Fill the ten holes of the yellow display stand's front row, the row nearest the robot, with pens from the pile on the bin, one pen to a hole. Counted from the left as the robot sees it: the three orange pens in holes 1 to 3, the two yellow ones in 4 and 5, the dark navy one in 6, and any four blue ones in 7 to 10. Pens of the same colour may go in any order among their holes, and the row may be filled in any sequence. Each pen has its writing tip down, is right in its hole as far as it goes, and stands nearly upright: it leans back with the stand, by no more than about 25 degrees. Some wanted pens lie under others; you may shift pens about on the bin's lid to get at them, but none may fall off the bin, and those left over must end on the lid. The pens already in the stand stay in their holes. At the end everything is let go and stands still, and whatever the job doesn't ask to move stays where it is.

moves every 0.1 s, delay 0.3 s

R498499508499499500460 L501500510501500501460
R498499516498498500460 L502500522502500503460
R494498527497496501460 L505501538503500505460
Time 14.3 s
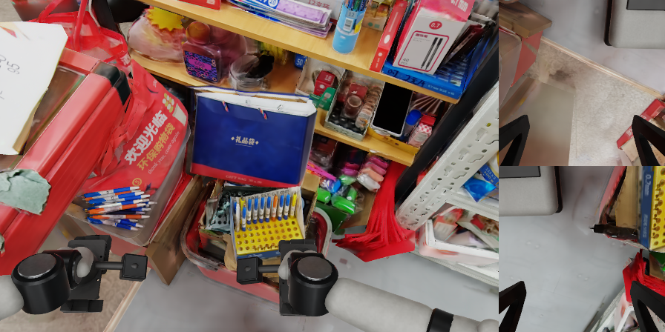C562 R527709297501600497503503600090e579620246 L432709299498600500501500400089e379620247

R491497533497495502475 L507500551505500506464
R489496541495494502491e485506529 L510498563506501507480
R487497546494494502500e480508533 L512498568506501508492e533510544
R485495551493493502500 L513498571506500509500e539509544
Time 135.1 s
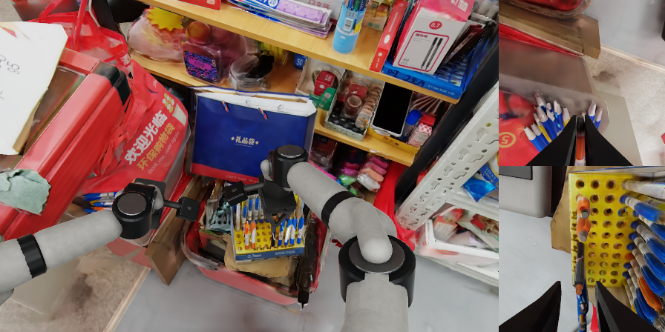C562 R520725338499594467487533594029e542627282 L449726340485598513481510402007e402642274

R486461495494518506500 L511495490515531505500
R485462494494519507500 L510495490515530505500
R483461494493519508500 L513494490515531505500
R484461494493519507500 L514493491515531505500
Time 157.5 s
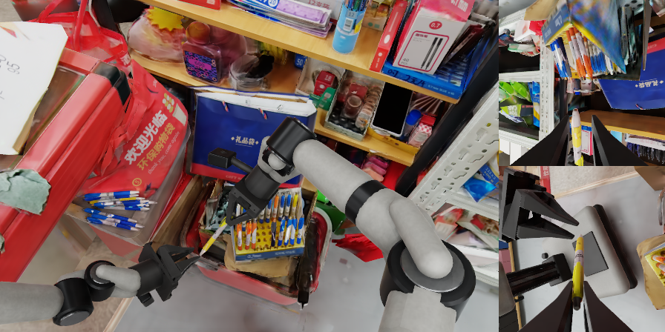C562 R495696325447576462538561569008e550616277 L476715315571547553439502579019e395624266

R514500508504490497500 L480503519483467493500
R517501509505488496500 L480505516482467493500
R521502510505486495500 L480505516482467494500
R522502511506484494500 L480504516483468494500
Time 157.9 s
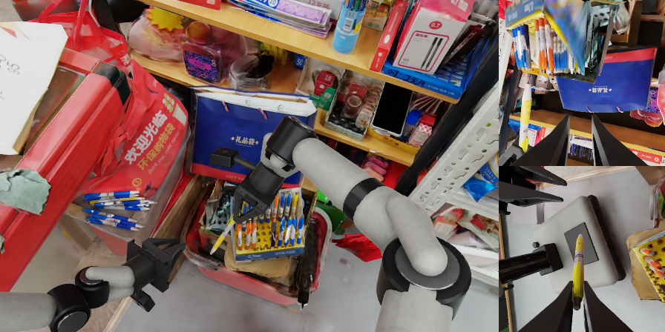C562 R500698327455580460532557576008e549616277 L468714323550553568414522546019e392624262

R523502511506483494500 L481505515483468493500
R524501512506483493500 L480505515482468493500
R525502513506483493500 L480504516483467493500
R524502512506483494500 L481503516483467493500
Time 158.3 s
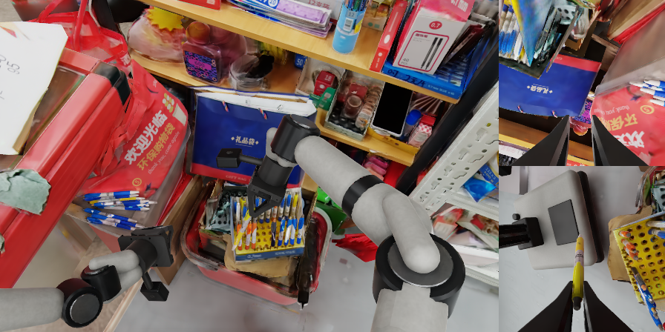C562 R509699331470586458518548586008e547614277 L460716331523567571407536497019e390626262

R519509510506485494500 L483505514482468493500
R515515507505486494500 L485505514483469493500
R505520505504489496500 L482506515483468493500
R499524503503492497500 L480508514482467493500
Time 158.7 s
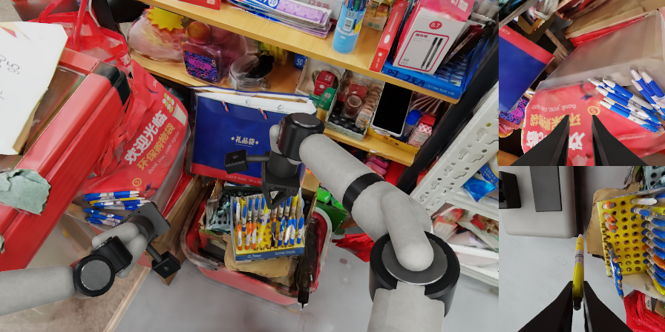C562 R519702337490592462499538592008e546615278 L451715339498583556427538442019e391630265

R496524500502494498500 L483507513483470494500
R496522500502494498500 L487507512484473494500
R497517502502496499500 L490509509487478495500
R497514503 L492510507490482496500
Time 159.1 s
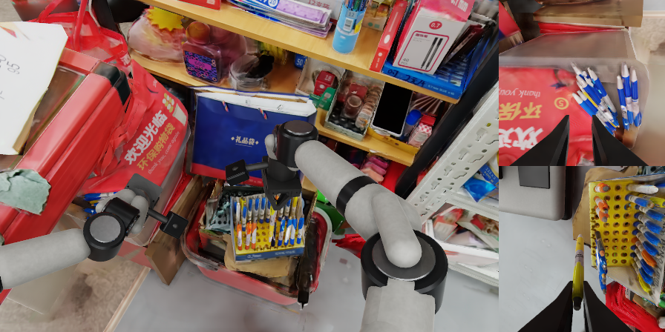C562 R519709337497593464490535593008e544617279 L444716346487592536459528413019e394634269

R498510505 L493513505490484496500
R498508506 L493515506490485496500
R497505507 L494513505492487497500
R497504506 L497512502494490498500
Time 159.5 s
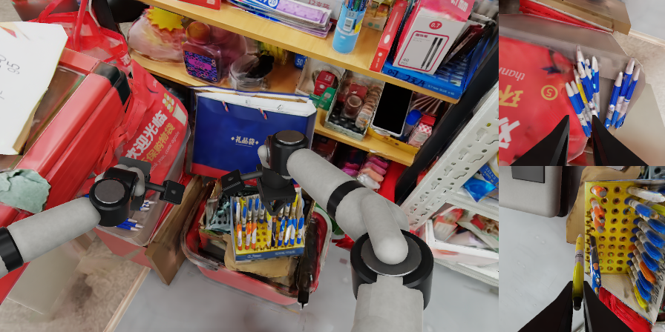C562 R518715338500594465487535593008e543621281 L440719351485597519486517402019e400638274

R498502504 L501508499496495499500
R499501502 L501504497497498499500
R499499502 L501503497
R499499502e496497501 L499503497
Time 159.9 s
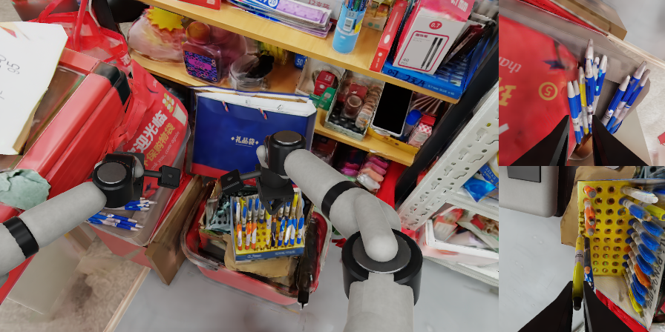C562 R518717339500594465487534593008e541623282 L438722354486598510499510401019e404641276

R499499502 L500503496
L500503496
R499498502 L500502497
hold
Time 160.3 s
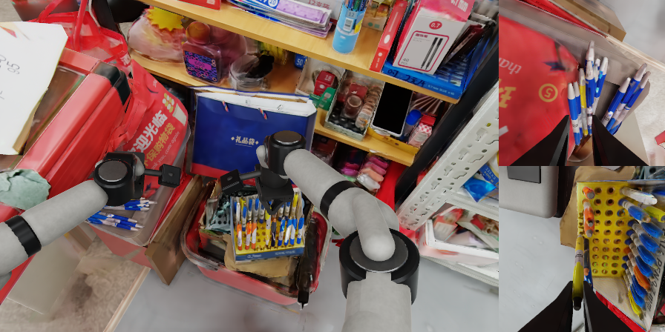C562 R518718339500594465487535593008e540623282 L437722354486599510500510400019e404641277

hold
hold
hold
hold
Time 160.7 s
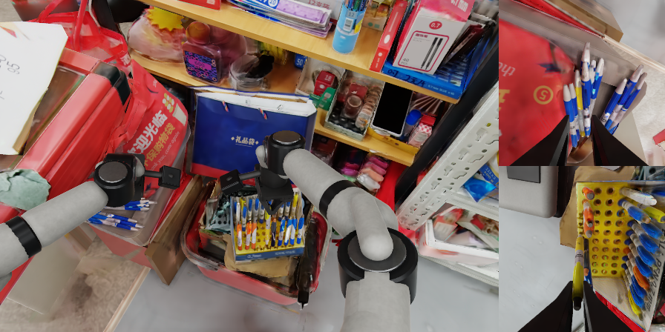C562 R517717340500594466487534593008e540623282 L437722353486599509500509400019e404642277

hold
R501503501500499500500 L509507500499503497495
R502505503 L519514500498506493495
R501507503 L529521499497509491491
R500508501 L532524499498510490495
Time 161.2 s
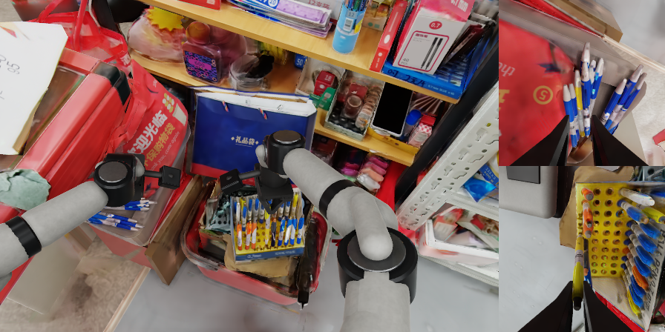C562 R517717340499594466487534593008e540623282 L438723353487599508500508400019e405643277

R498508498 L521521501499507493500
R499507497500499500500 L508517502500503497500
R500505498 L501509503
R500503499 L501502503
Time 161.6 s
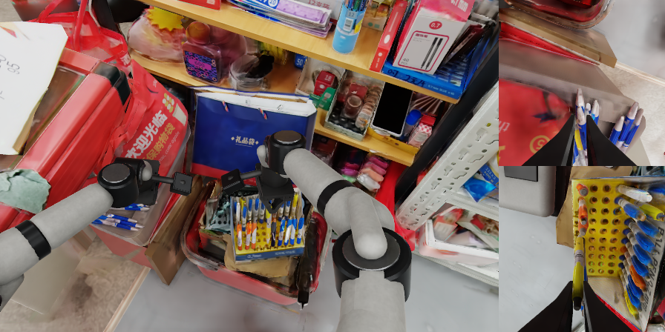C562 R518719341500594466487534593008e539624282 L448732352500600504490504401010e406648277

R500502499 L502499504
R500502499 L501499504
R500502499 L502499504
R500502499 L502499504
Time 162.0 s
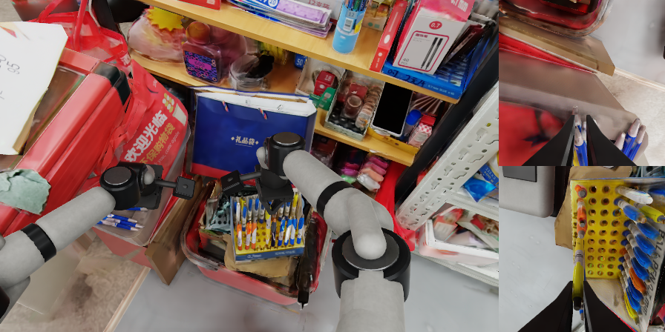C562 R518720341500594466487534593008e539625283 L448734352500600503490503401010e407649277

R500502499 L501499503
L499499502
L498500502
hold
hold
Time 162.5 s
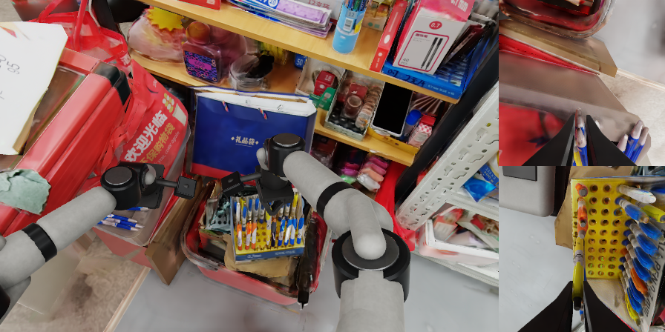C562 R518720340500594466486534593008e539625283 L449733352501600504489504401010e407649277

hold
hold
R499499500 L501502500500499501500
R498498501 L501505500500498501500
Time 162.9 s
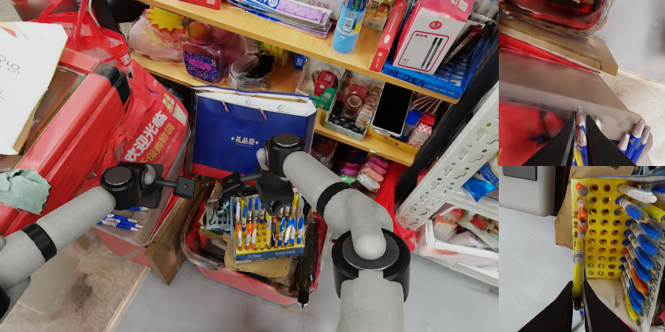C562 R518721340500594466486534593008e539625283 L448734353500600505489505401010e408650277

R498498501 L501508499
R499499501 L499510498
L498508498
L499504499
hold
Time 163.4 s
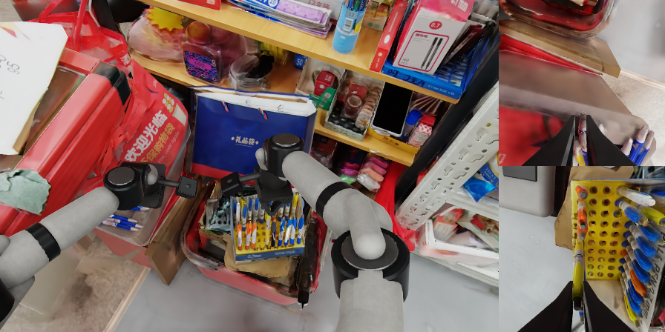C562 R518720340500594466486534593008e539625283 L449736353500600505490505401010e409650277

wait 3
R499503499
R498507497
R499509496
R500510496
R500507498
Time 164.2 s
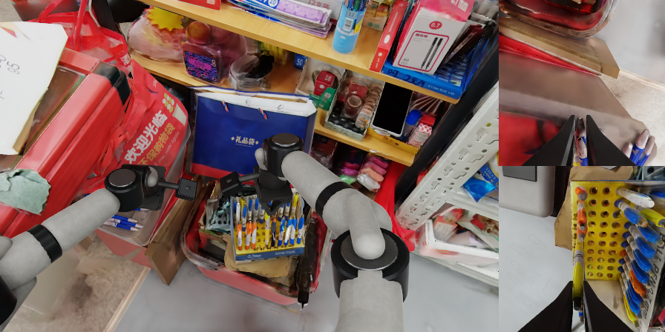C562 R517721340500594466486534593008e539625283 L449736353500600505490505401010e409651277

R501504498
R501503499
R501503499
R501503499
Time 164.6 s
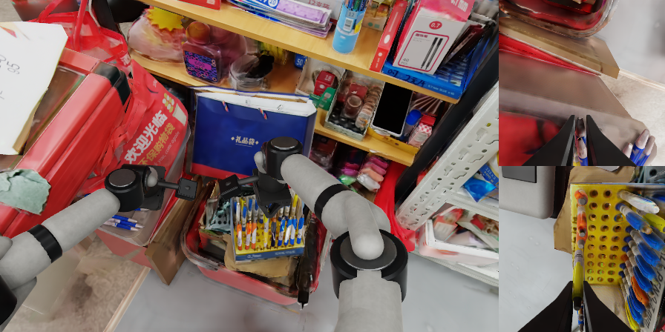C562 R517723340500594466486534593008e539626283 L449736353500600505490505401010e409651277

R500503499
R501502499
hold
hold
hold
